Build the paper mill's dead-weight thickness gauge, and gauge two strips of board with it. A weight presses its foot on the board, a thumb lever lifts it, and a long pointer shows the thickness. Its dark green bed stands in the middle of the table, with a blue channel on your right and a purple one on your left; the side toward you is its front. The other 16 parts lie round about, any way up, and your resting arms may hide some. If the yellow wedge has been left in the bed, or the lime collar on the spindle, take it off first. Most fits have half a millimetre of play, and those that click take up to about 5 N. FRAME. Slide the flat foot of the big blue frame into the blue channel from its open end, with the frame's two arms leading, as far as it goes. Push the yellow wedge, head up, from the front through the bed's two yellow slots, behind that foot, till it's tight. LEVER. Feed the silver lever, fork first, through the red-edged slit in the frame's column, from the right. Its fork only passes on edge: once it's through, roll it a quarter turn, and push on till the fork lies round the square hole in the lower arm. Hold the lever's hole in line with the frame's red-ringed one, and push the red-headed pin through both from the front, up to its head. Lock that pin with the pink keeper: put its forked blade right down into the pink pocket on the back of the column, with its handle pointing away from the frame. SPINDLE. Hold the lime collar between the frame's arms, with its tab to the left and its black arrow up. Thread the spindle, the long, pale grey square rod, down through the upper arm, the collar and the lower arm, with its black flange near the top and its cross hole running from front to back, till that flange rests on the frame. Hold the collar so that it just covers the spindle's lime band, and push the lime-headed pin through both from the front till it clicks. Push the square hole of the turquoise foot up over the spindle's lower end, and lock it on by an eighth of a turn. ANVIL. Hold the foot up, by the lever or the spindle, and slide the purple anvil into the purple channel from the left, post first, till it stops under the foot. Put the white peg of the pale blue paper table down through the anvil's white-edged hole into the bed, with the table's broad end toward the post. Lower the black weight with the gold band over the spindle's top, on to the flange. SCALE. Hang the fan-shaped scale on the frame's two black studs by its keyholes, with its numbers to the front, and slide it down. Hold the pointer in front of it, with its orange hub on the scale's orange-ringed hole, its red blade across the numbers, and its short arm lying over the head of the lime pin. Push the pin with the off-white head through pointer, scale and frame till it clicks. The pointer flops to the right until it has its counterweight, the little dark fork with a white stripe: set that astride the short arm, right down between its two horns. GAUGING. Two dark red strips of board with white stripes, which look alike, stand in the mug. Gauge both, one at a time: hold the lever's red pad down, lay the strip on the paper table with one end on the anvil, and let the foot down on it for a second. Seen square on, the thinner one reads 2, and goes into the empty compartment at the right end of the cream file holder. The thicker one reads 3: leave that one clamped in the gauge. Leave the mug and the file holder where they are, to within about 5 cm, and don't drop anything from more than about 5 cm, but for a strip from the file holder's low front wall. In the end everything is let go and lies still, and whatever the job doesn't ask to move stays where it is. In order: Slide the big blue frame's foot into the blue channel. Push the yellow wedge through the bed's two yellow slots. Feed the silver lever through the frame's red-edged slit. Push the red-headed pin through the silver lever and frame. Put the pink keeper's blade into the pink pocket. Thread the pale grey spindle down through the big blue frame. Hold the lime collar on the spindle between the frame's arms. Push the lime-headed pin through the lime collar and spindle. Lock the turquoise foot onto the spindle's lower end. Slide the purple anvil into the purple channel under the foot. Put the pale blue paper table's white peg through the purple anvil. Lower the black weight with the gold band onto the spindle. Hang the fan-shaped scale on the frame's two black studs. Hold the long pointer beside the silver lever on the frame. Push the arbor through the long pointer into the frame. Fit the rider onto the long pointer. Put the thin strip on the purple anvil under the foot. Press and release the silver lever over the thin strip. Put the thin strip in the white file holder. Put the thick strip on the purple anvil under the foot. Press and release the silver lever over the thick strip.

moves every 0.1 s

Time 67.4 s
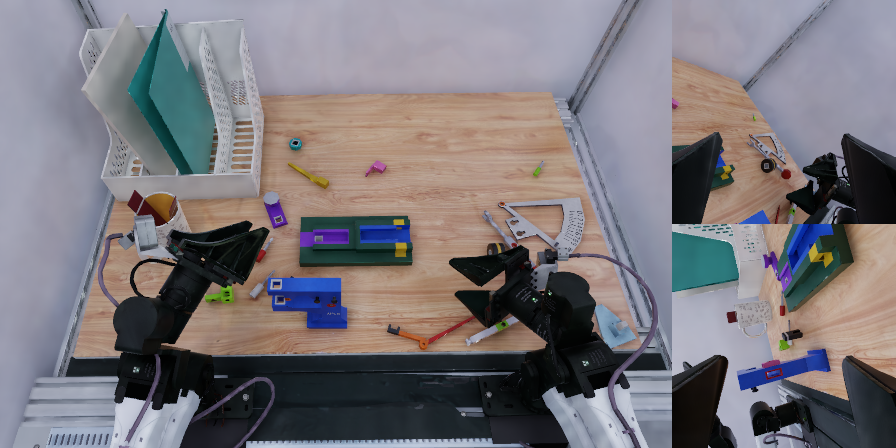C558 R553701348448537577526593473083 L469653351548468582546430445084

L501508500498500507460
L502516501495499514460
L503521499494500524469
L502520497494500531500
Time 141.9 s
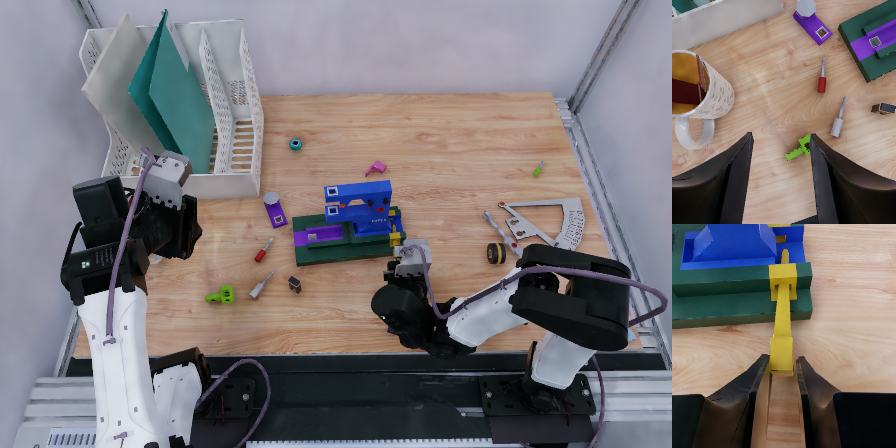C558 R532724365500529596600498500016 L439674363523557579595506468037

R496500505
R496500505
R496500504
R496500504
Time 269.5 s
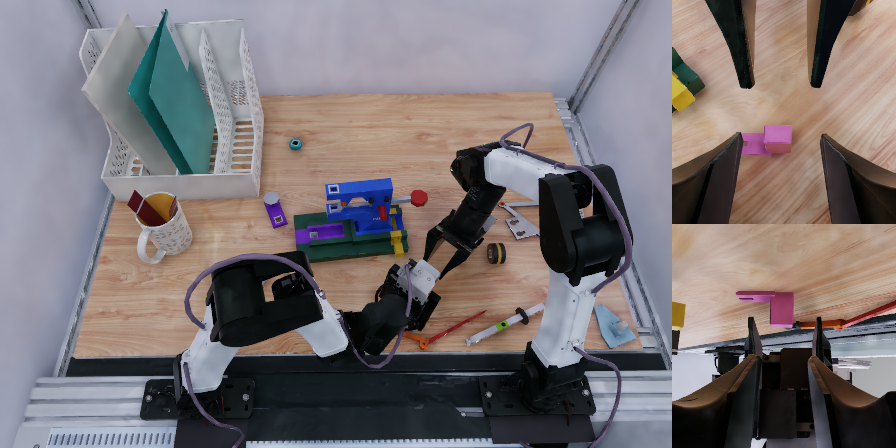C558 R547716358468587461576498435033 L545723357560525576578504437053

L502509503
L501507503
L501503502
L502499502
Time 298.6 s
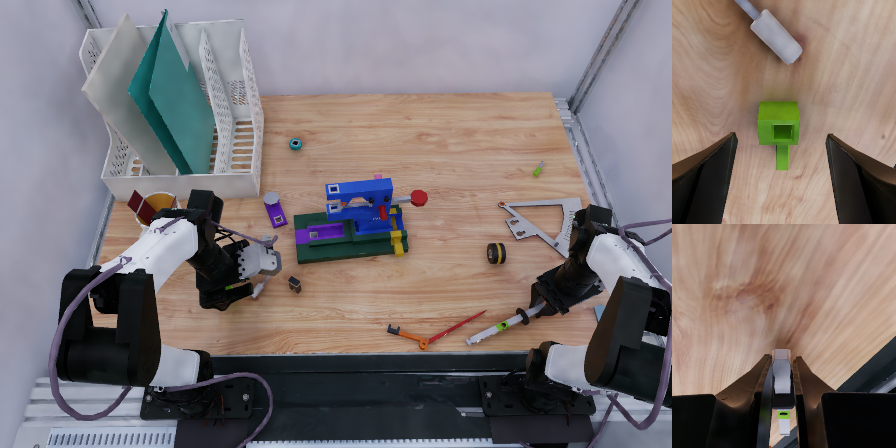C558 R598728341511599500538495408012 L445728351526596505517500402061

L503510507
L503509507
L503507508
L502507506502500500500
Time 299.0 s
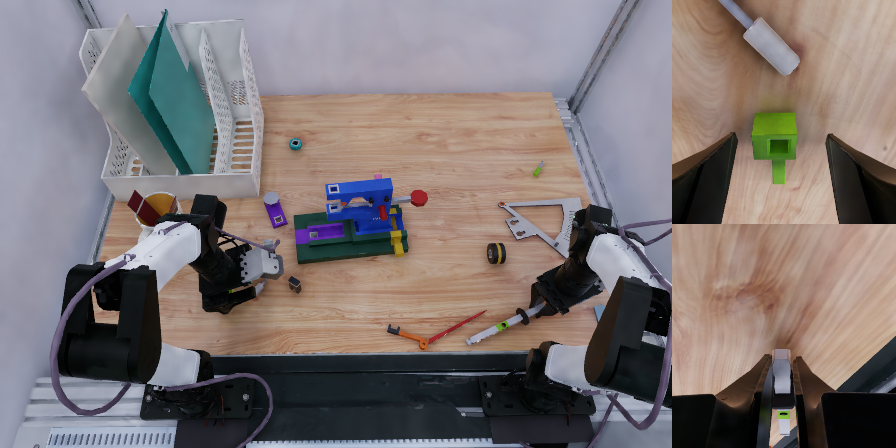C558 R598728341511599500538495408012 L446731350526596505518500402061

L502506506
L501505505
L501503505
L501501506
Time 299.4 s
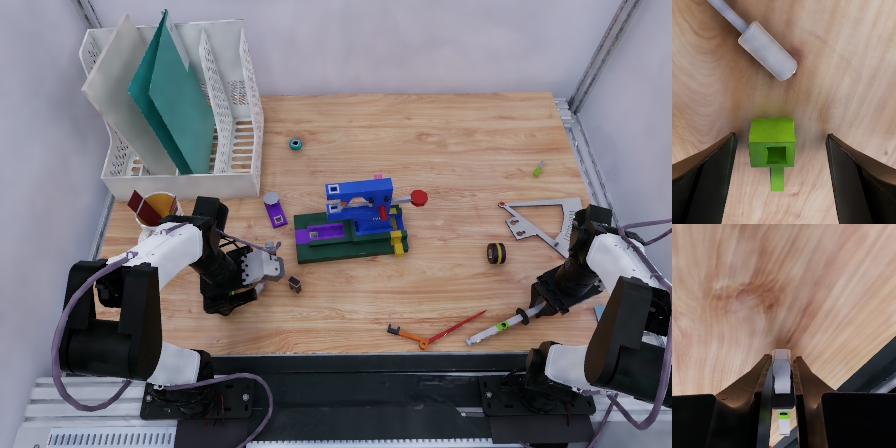C558 R598728341511599500538495408012 L446732350526596504517499402061

L501500507
L501500507
L501500506
L500500504
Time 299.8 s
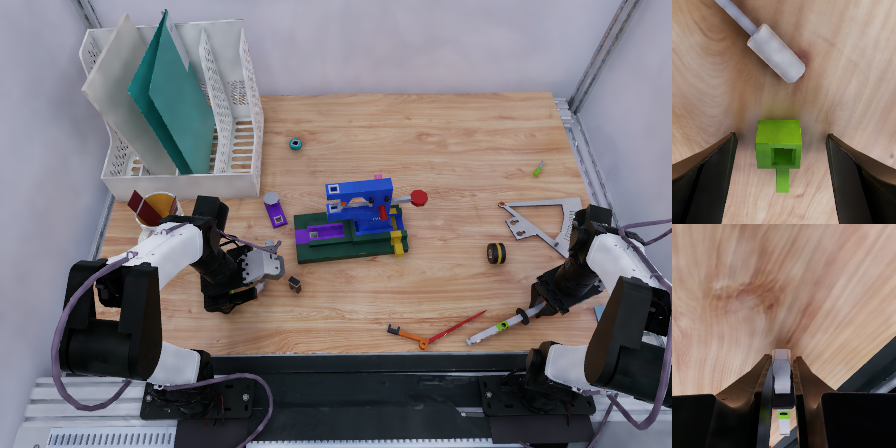C558 R598728341511599500538495408012 L446732351526596506517501402061

L500500503
hold
hold
hold
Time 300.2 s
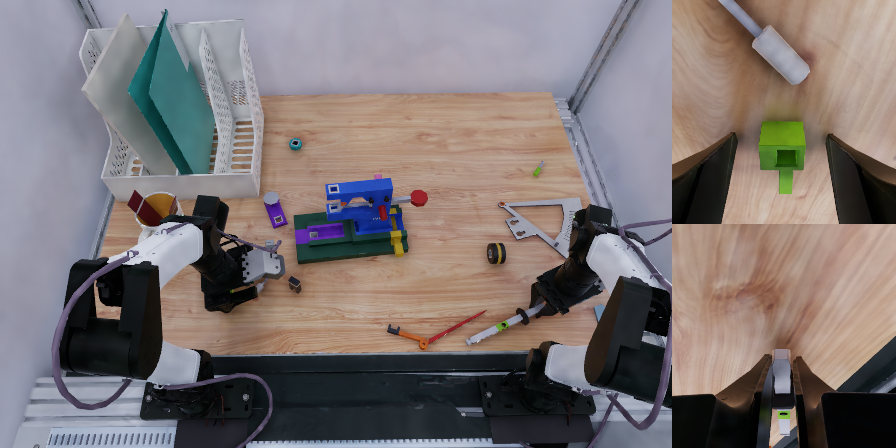C558 R598728341511599500538495408012 L446733351526596506518502402061

hold
hold
L500500500499500500460
L500499500499500500460
L500499500499500500460
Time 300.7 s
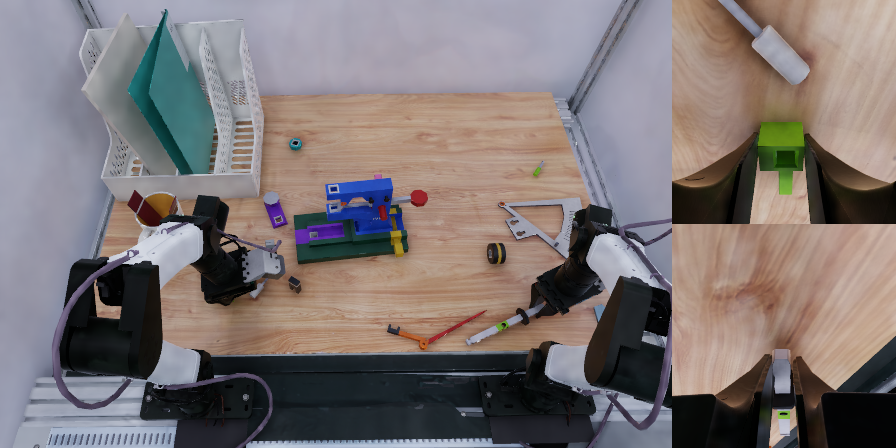C558 R598728341511599499538495408012 L446733351526596506518501402028

L500499500500500500473
L500499500500500500473
L500499500500500500473
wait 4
L499492496498500500490
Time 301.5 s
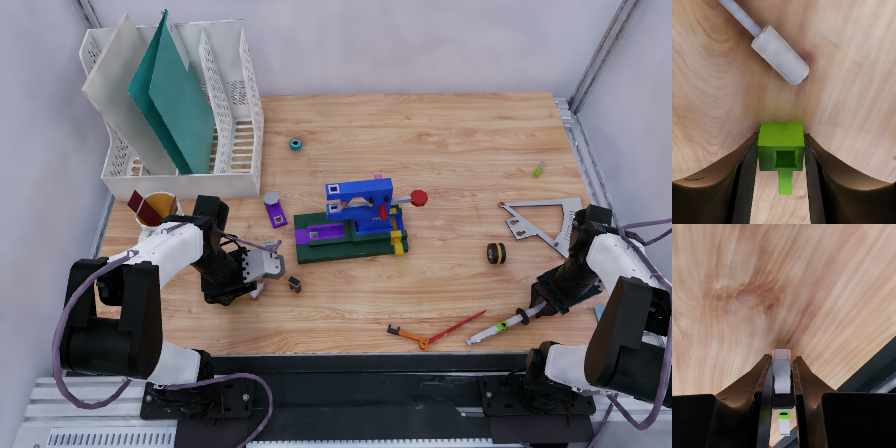C558 R598728341511599499538495408012 L446733351526596506518501402028

L499484491496500501490
L499475493497499501490
L500468496
L505468499501498500490
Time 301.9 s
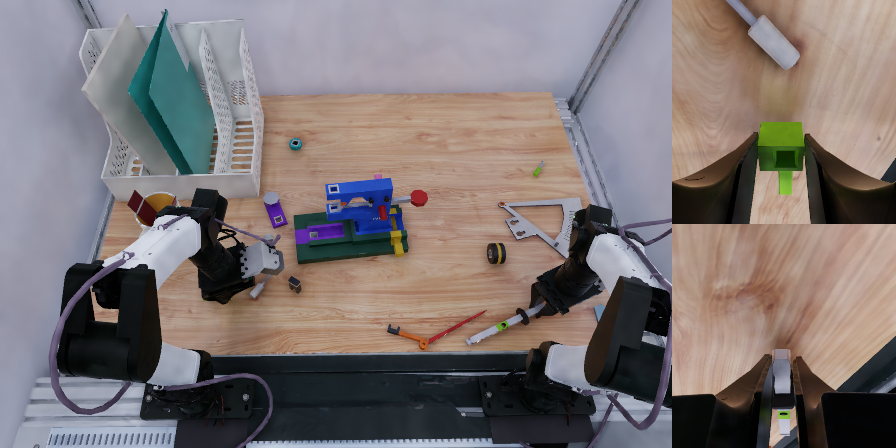C558 R598728341511599499538495408012 L446727351526597503519498402028

L511472500501497500490
L525478498501497501490
L535481497500497502490
L533484498501497501490
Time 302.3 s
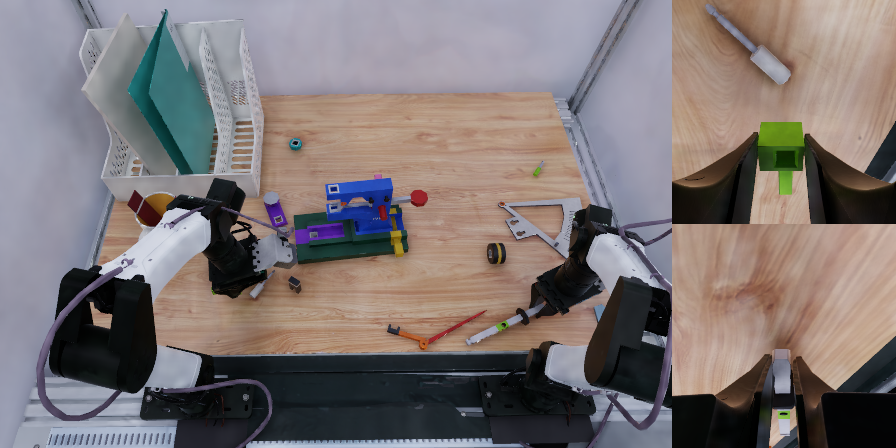C558 R598728341511599499538495408012 L454721351525597503517499401028

L534486500502496501490
L535488501501496501490
L541489501501497501490
L535491502
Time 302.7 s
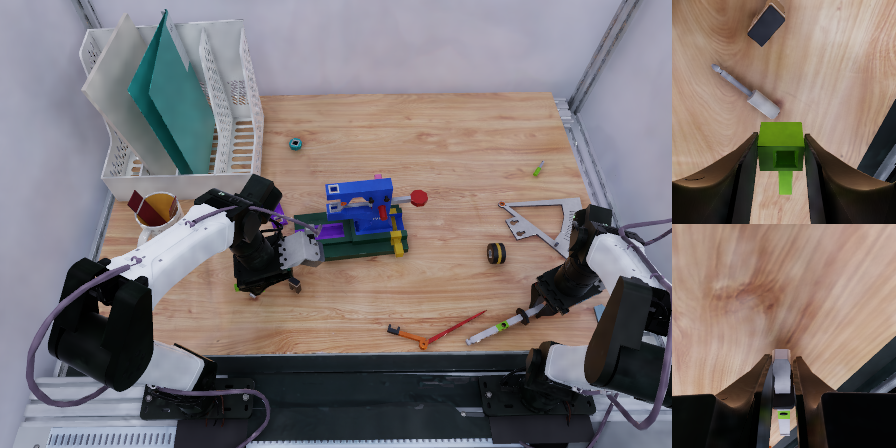C558 R598728341511599499538495408012 L466718350524597503515499401028

L534494502502498500490
L536494503502498500490
L545494505503500500490
L539494505503500499490
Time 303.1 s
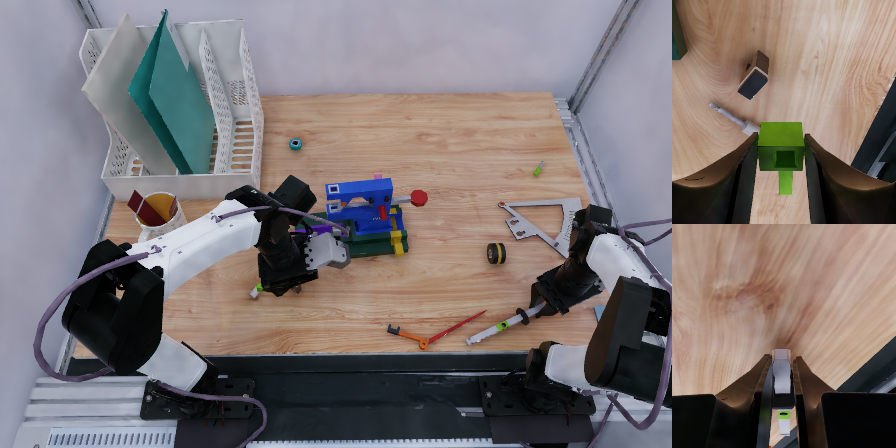C558 R598728341511599499538495408012 L477717349522598501513498401028

L539496505503500499490
L539496505504499498490
L547496506504501498490
L541497505504501497490
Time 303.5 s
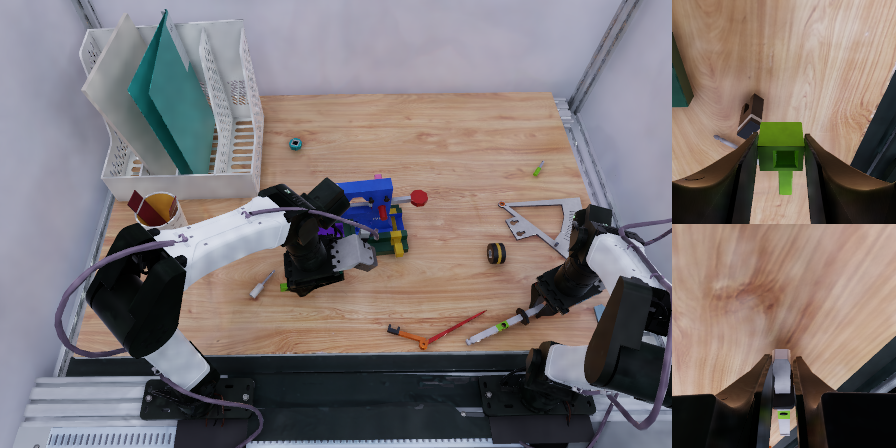C558 R598728341511599499538495408012 L488716349521598500510498401028

L542498506504500497490
L542499506504500497490
L550499506504501497490
L542499505503501497490
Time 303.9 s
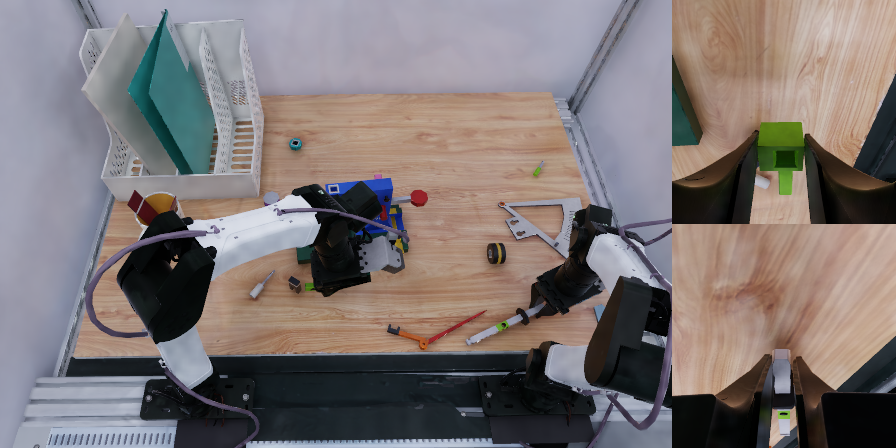C558 R598728341511599499538495408012 L500717349520598500507499400028

L542500504503501497490
L542501505503500497490
L549502504503501497490
L540502503503501497490
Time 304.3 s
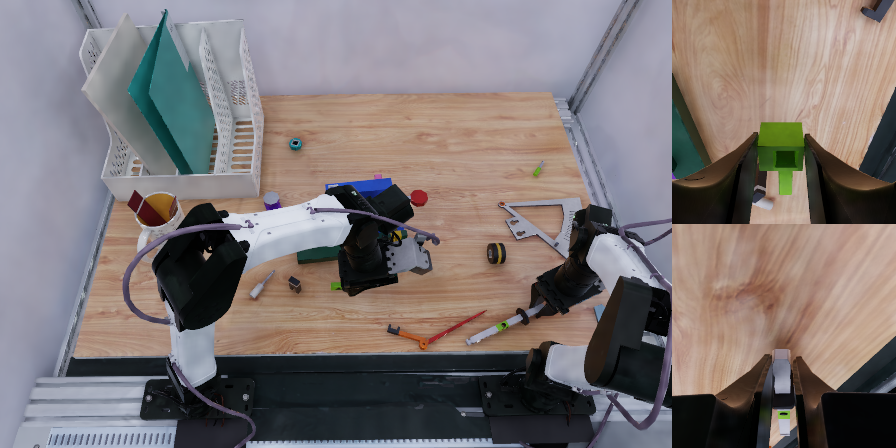C558 R598728341511599499538495408012 L512719349521598500505499400028

L539504501503502497490
L539503502503501497490
L547504504503502496490
L551507502502502497490
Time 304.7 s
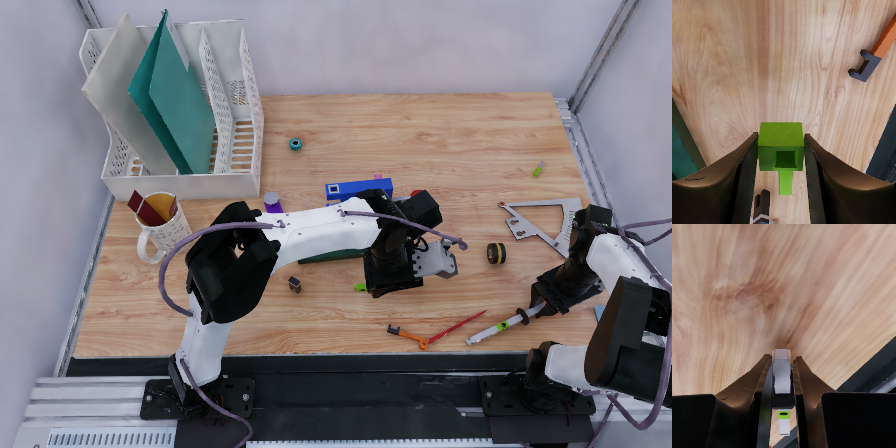C558 R598728341511599499538495408012 L523721350522598500502500400028

L548509500502502497490
L543508500502501498490
L530504500
L525503501502501498490
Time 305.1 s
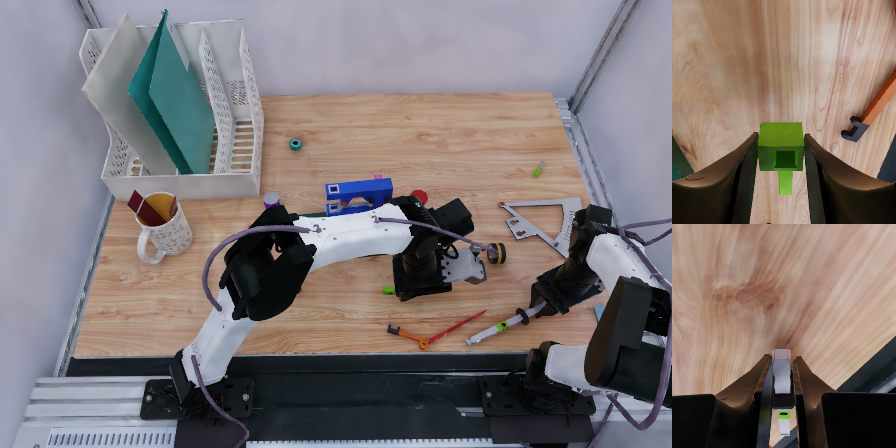C558 R598728341511599499538495408012 L536725350523597500500500400028

L521502502
L521502502502501497490
L520503501
L517503500
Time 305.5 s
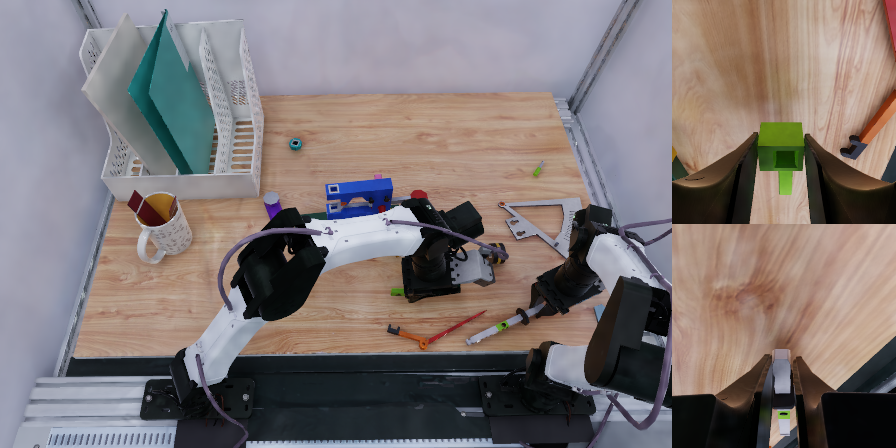C558 R598728341511599499538495408012 L540726350523597500499500400028

L514500501
L513499502
L512500502
L514500502
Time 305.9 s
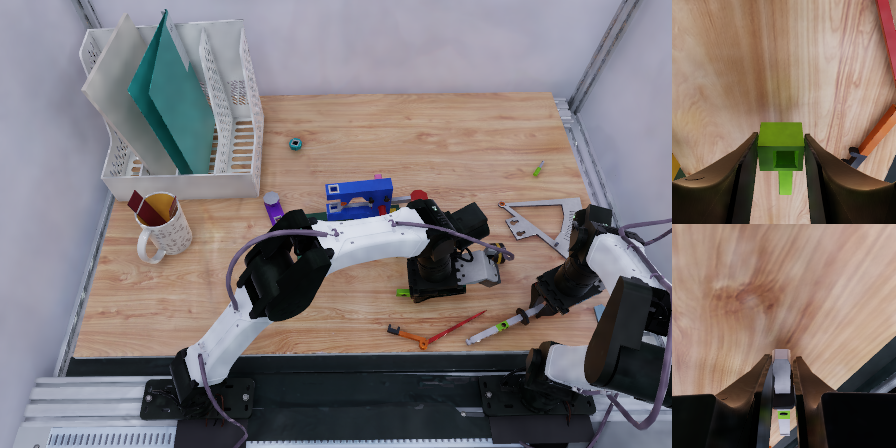C558 R598728341511599499538495408012 L543727350523597500499501400028

L514502501502501498490
L511502500
L508500500
L507498501
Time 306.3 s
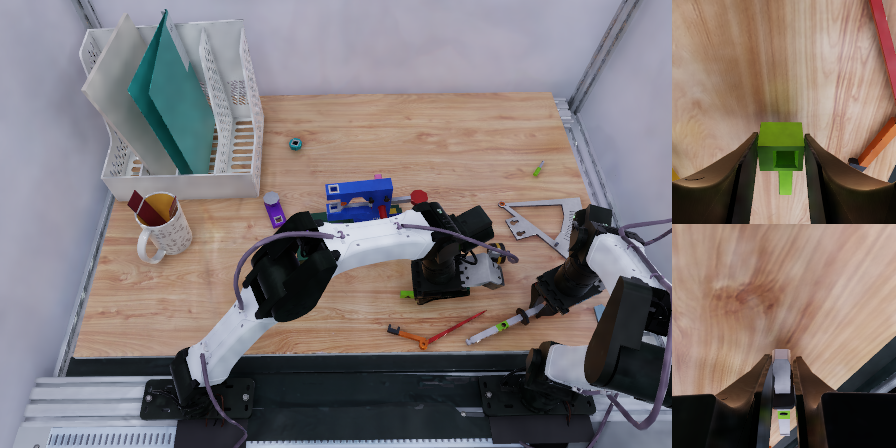C558 R598728341511599499538495408012 L544729350523597500498501400028

L506496502502500497490
L506496502
L506497502
L506497502
L505497502
L505497502
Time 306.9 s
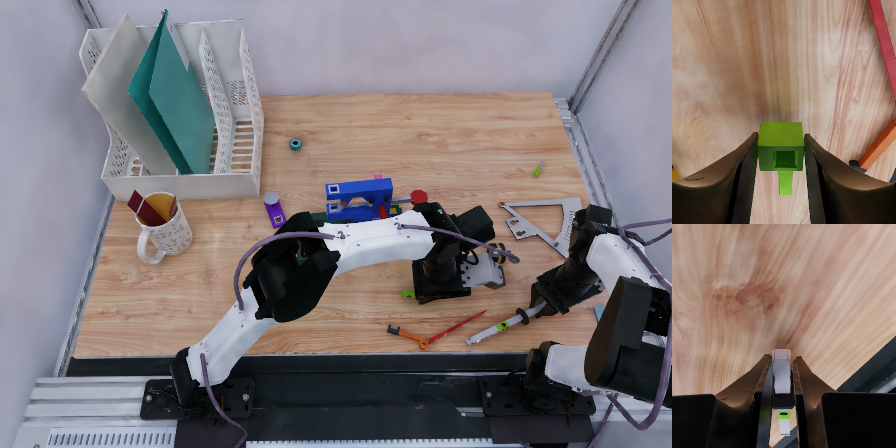C558 R598728341511599499538495408012 L545729350524597501498502400028

L504497501
L502498501
L501498500
L500498500
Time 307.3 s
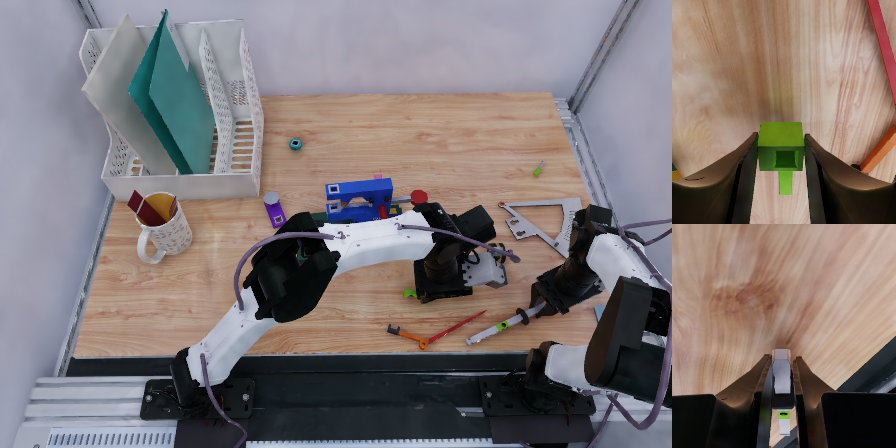C558 R598728341511599499538495408012 L546728350525597502499502400028

L499498500
L499498500
L499498500
L499498500
L499498500
L499498500
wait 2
L499502501
L499505501
L498508502
L498511503500499501490
L497511503
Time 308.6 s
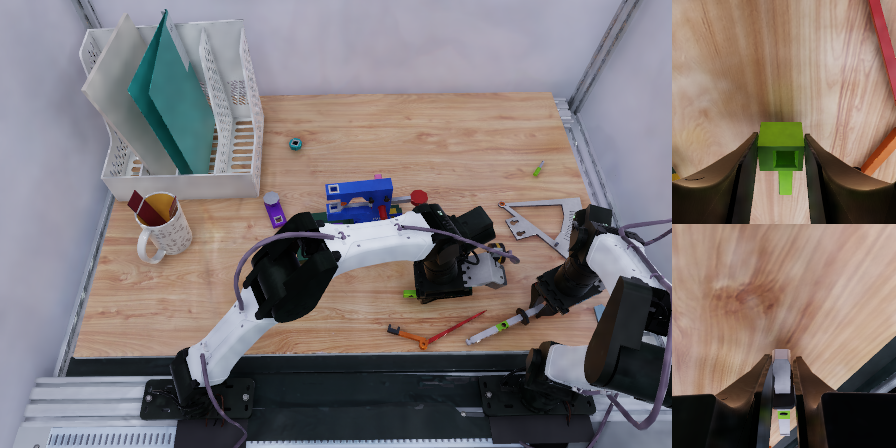C558 R598728341511599499538495408012 L546729350526597502499503400028

L498512503
L498515502
L497515502
L496514501
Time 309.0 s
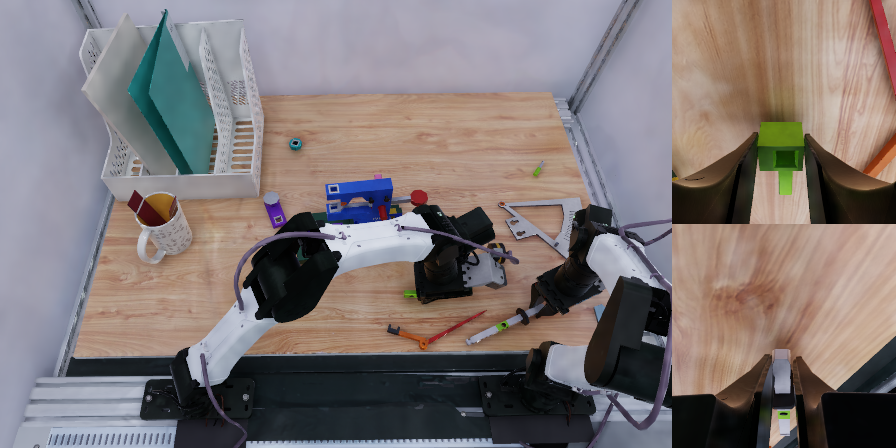C558 R598728341511599499538495408012 L547730351526596503499503400028

L497512502
L497512501
L496511501
L496511501
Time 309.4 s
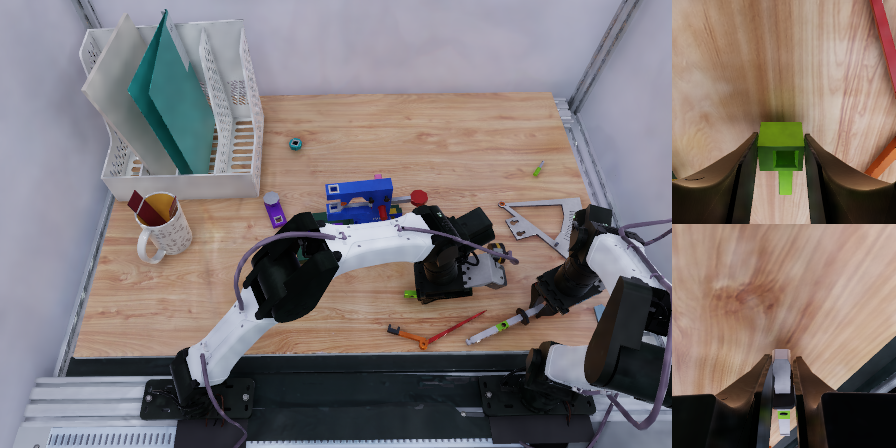C558 R598728341511599499538495408012 L547730351526596503499503400028

L496511501
L497509500
L499507500
L499507500
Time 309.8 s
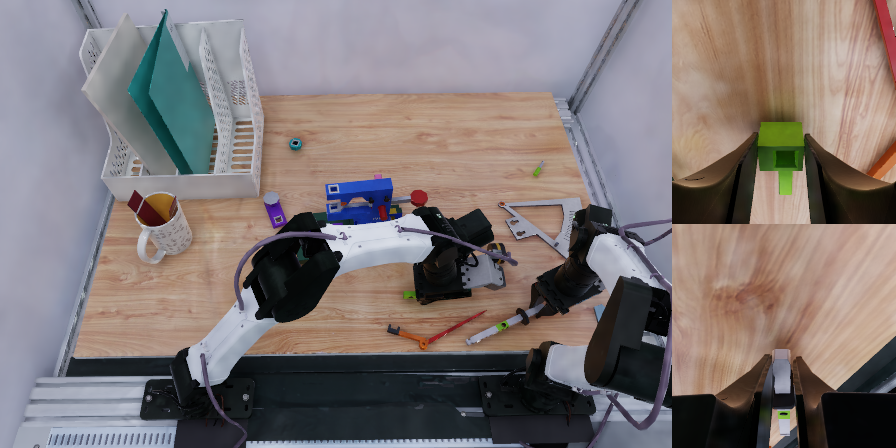C558 R598728341511599499538495408012 L546731351526597503499503400028

L498507499
L499504500
hold
hold
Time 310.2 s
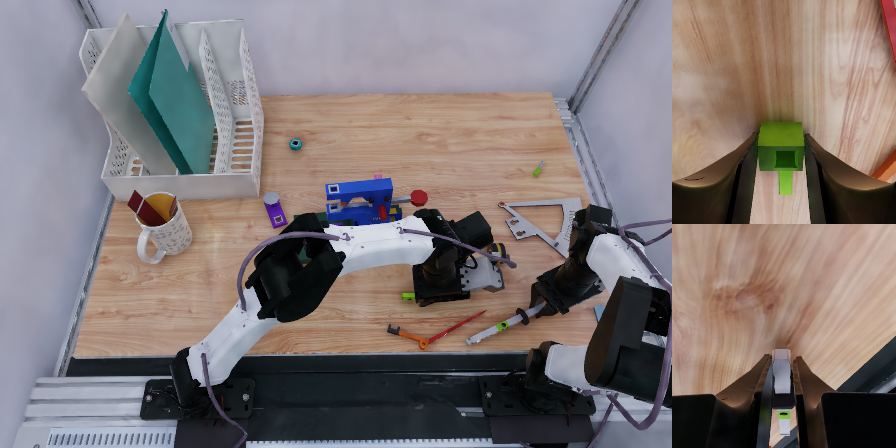C558 R598728341511599499538495408012 L546733350525597502499502400028

hold
L498499500499500500515
L497499499499500501515
L493490498499500502514
L489481498
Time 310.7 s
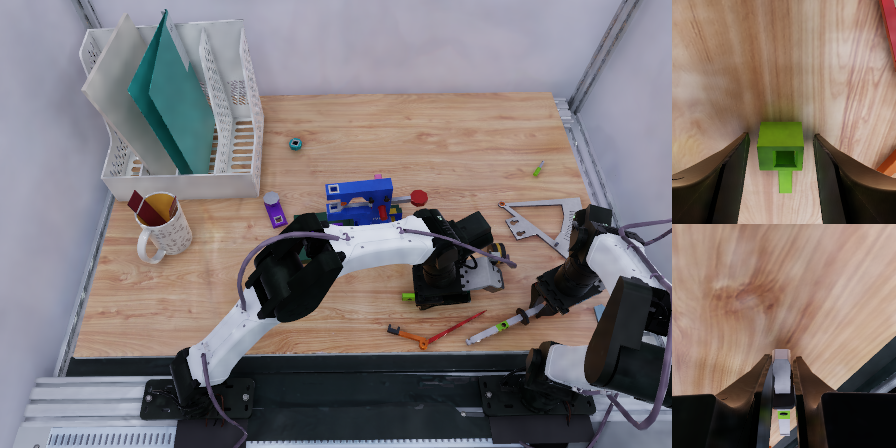C558 R598728341511599499538495408012 L546733350524597502499502400042

L489471498
L492461500500500499500
L499458503501499494500
L505457505501499489500
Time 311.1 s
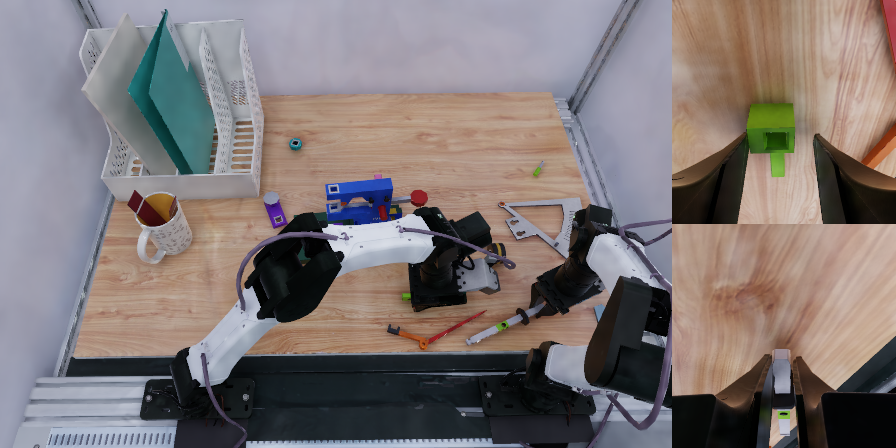C558 R598728341511599499538495408012 L543731349520598500499500400042

L508457507501498482500
L508461506499497478500
L504465504498496474500
L506465504497496470500
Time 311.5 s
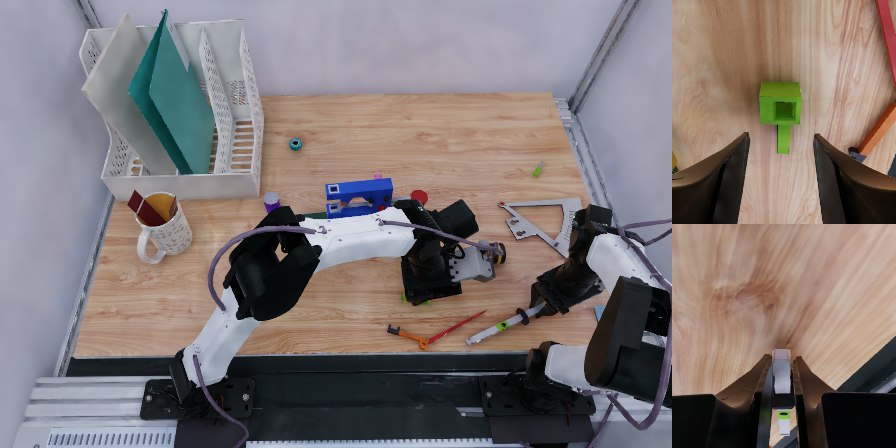C558 R598728341511599499538495408012 L541726350533595500503500400042

L506465504498497468500
L507463504498497465500
L507464504500498465500
L507466504500499466500
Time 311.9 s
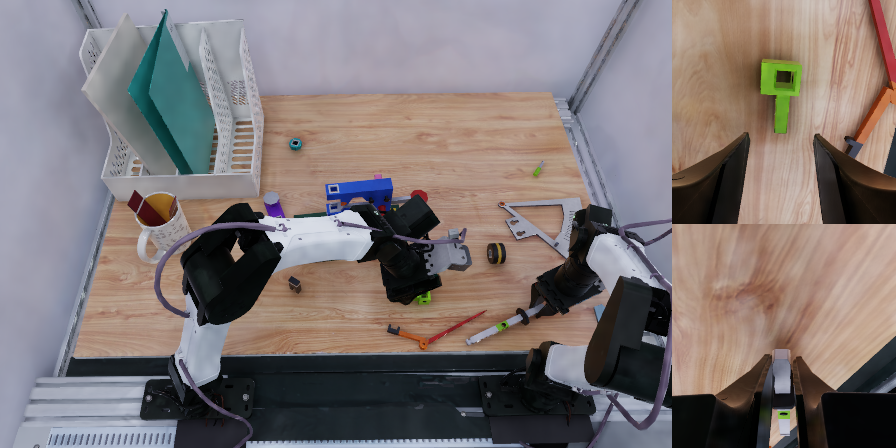C558 R598728341511599499538495408012 L537723350552585500508495400042

L508468504501501467500
L508469505502502467500
L506471504503502468500
L506471504504503469500
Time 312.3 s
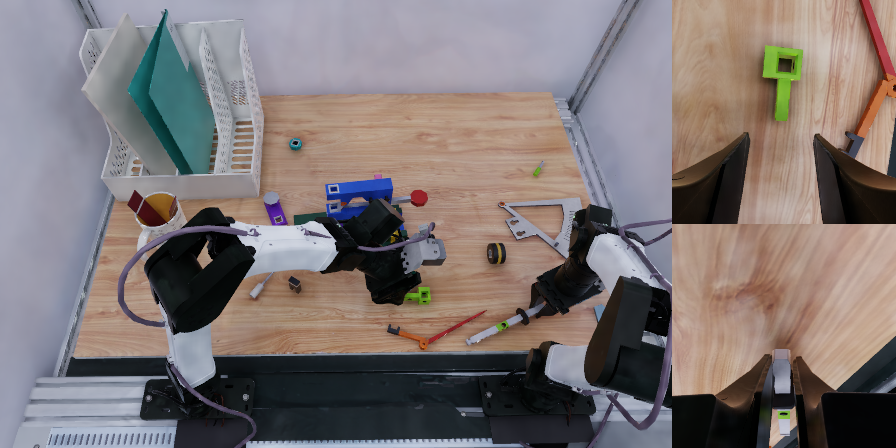C558 R598728341511599499538495408012 L533723350569572501510493401042

L507470504506504469500
L507471505507504469500
L505473504507505470500
L504474504508505471500
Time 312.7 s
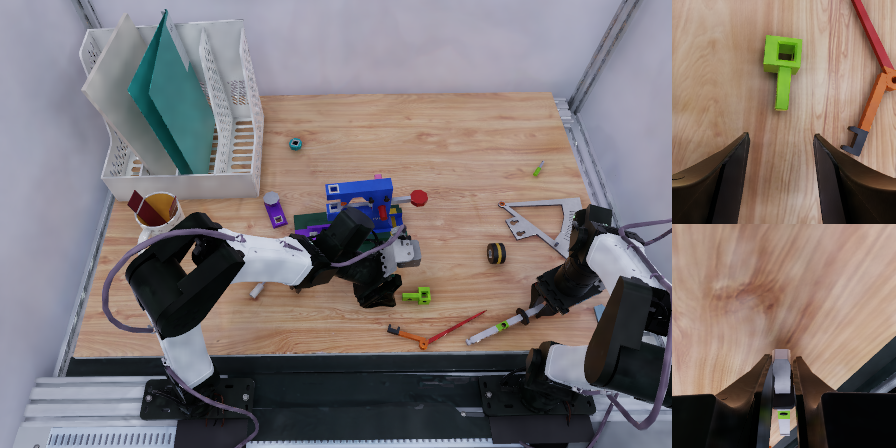C558 R598728341511599499538495408012 L531724350581558503509492401042

L504474504509506472500
L503474504510506473500
L503475503510506474500
L501480503510506476500
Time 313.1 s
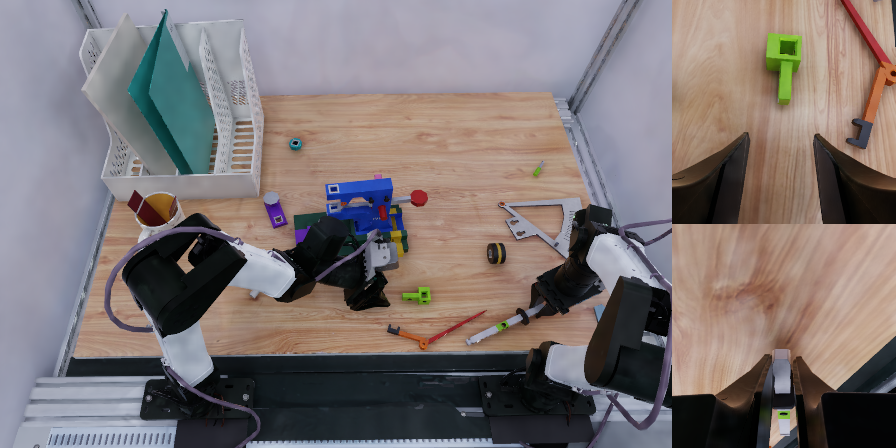C558 R598728341511599499538495408012 L528723350590543504506496400042

L500486502509506479500
L498493500507506483500
L499494500506505486500
L500492499506505488500
